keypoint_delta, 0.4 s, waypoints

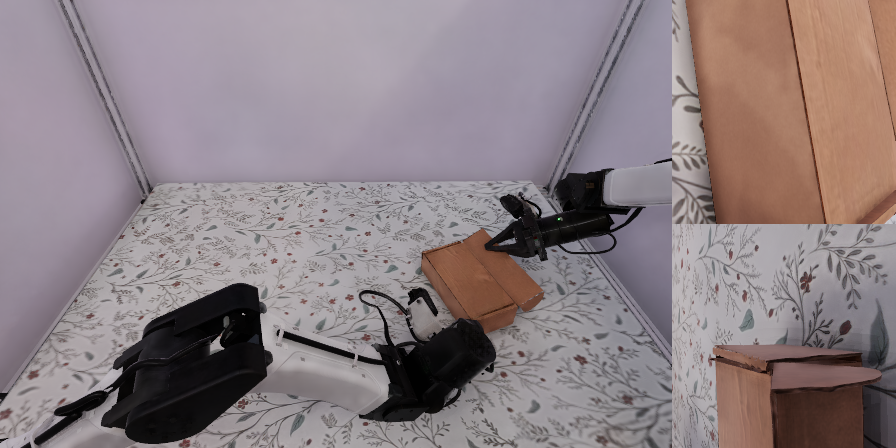R 307 501 521, -86 49 14, 51 85 15, 1. L 220 539 348, 59 38 71, 54 -84 0, 39. Camera 578, -1 64 77, 100 2 0

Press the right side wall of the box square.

R500500499503505501499497499 L500509500502494499504495501
